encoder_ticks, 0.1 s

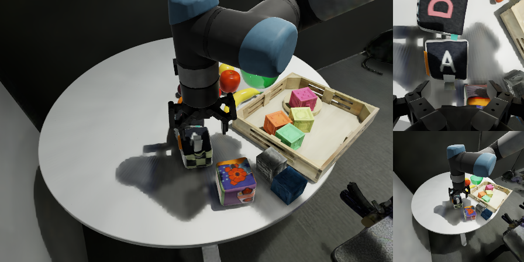R joints -154 -61 96 -125 -90 44, 504 397 126, 0 0 -100, -30 -95 0, 85. Camera 134 550 547, 66 -24 -72, -42 -91 -8
299,1356,3142,620,1021,2547,85

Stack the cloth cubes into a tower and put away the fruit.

290,1413,3084,624,1022,2539,85
